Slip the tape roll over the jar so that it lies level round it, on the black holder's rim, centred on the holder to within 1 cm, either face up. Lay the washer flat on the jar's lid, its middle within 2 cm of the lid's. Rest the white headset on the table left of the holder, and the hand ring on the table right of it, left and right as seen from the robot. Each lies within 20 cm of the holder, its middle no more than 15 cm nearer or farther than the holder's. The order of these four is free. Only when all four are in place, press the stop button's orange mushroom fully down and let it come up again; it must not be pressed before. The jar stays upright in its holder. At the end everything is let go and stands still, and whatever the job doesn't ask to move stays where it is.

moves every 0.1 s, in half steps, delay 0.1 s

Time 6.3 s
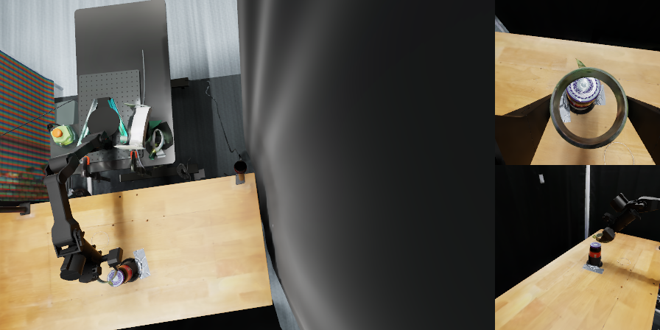C581 R368771186517577438404499473079

R512516459
R504510482
R500504496
hold
hold
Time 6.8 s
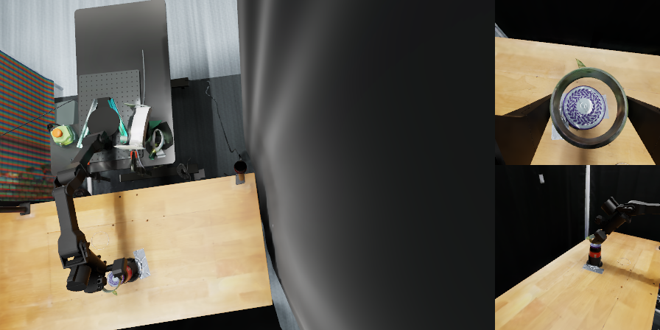C581 R370774179516577438404499473079

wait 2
R505516502502500499490
R509534500504500500490
R509544500
R502546499
R499544498
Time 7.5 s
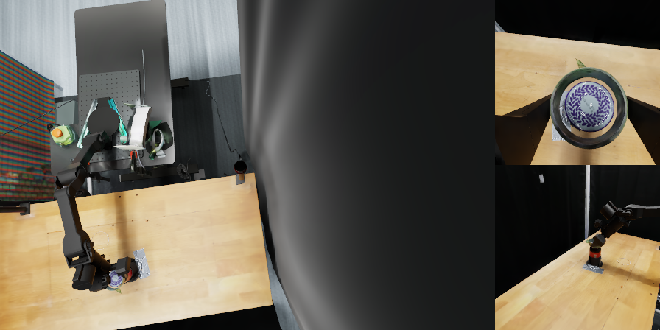C581 R371782179517578440404500473079

R499542498
R501540497
R502542499
R502538499
R502538499
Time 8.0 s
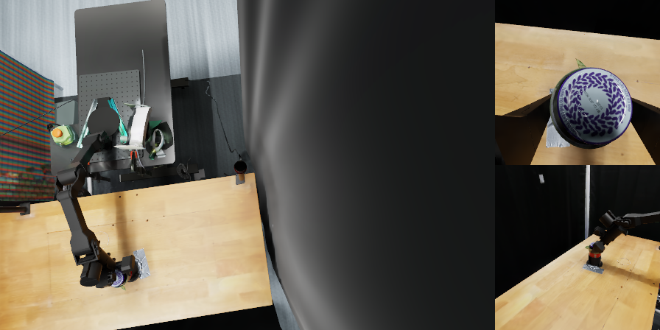C581 R371792179516578439404500473079

R500520500
R500508500
hold
hold
R500498500502500499514
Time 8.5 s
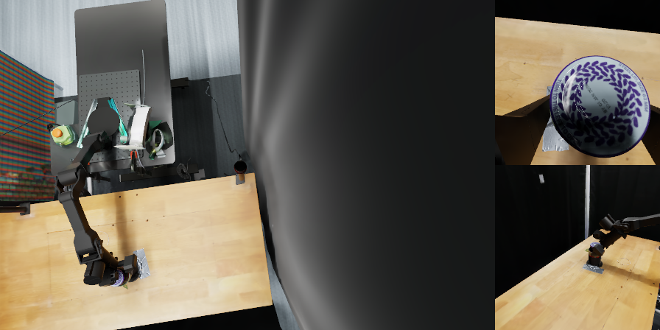C581 R371795179516578440404500474079

R500498500500500500509
R496480514500500500508
R492462527
R485436544
R482422555
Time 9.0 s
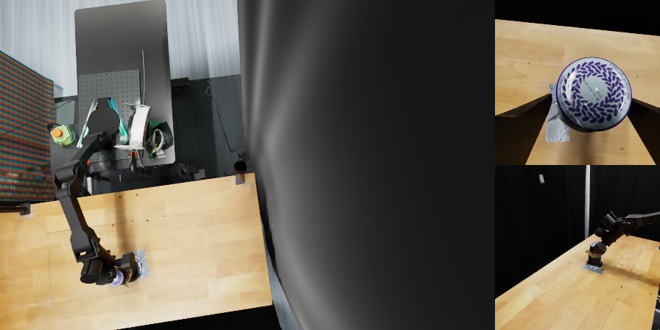C581 R370789182516578440404500474086

R452446546503502505500
R428474534506502511500
R390504531508504516500
R370516533512504518500
R361520540513504520500
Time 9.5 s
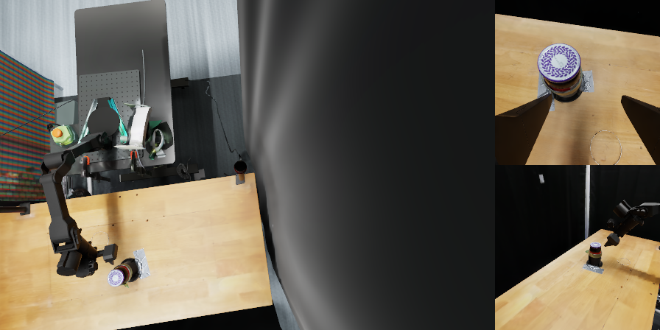C581 R349780193508582443403492476086

R363520548515504519500
R369522561516504517500
R371522569516504517500
R376522577516504514500
R382522585518502513500
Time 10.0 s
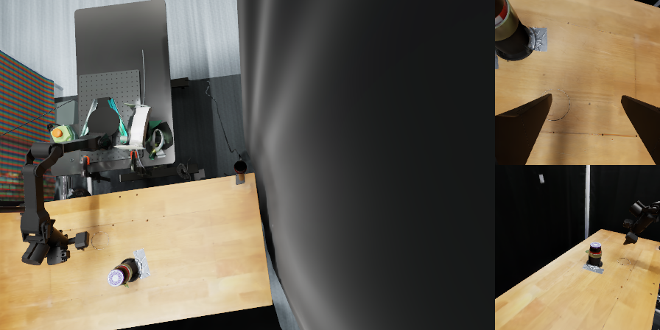C581 R316785209494589454404482477086

R390522595520502512500
R396524603519502510500
R407524611520502508500
R414526616522502507500
R425526624521500505500
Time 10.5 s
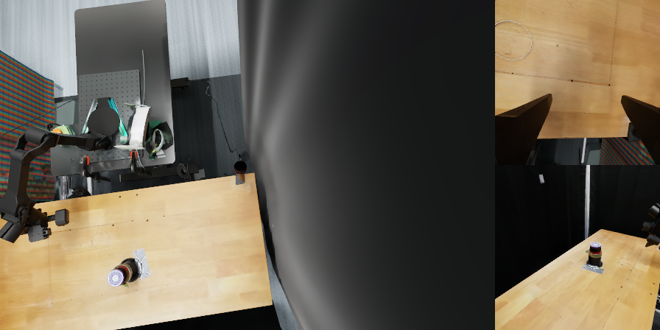C581 R293789232487594468406478475086

R435528630522500502500
R450530635522500499500
R460530637521500498500
R478532641521498493500
R488532643520498491500
